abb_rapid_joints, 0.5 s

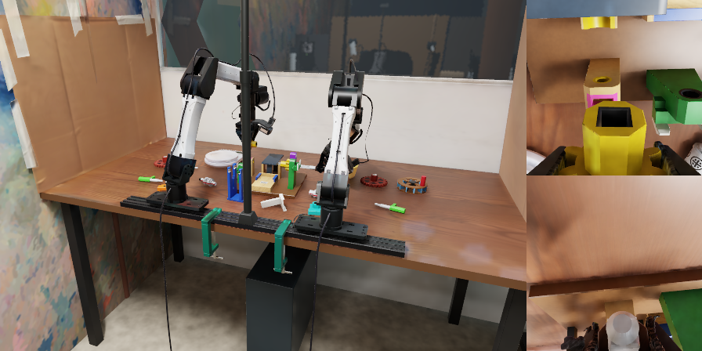R joints 2 120 86 -58 -34 90, 379 -138 75, -6 55 -83, -100 -3 6, 20. L joints -17 111 96 -75 2 72, 355 144 144, -1 -1 -100, -100 -2 1, 44. Camera -982 -405 575, 88 32 -36, 34 -94 0
T_ROB_R: MoveAbsJ [2.4,120.2,86.2,-57.6,-34.3,90.4], vmax, fine, tool0;
T_ROB_R: g_MoveTo 20.5;
T_ROB_L: MoveAbsJ [-16.6,111.3,96.3,-75.2,1.6,72.4], vmax, fine, tool0;
T_ROB_L: g_MoveTo 44.0;

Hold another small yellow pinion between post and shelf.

T_ROB_R: MoveAbsJ [2.4,120.1,86.1,-57.5,-34.3,90.4], vmax, fine, tool0;
T_ROB_R: g_MoveTo 0.0;
T_ROB_L: MoveAbsJ [-20.4,115.8,100.2,-75.5,-0.2,66.3], vmax, fine, tool0;
T_ROB_L: g_MoveTo 0.0;
